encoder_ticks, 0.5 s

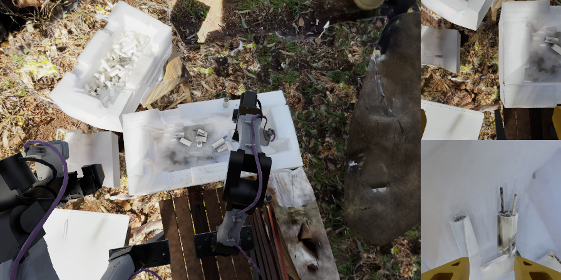R joints -19 125 85 -48 7 102, 378 -302 61, -1 -14 -99, -86 51 -6, 30. L joints 12 77 98 -84 6 11, 275 193 385, 47 0 -88, 0 -100 0, 93. Camera 167 -130 973, 23 -3 -97, -16 -99 0
1834,3474,3019,1501,2133,3209,30,2189,2925,3168,1096,2113,2173,93

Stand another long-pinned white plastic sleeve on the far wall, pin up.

1834,3537,2997,1542,2134,3209,30,2189,2925,3168,1096,2113,2173,93
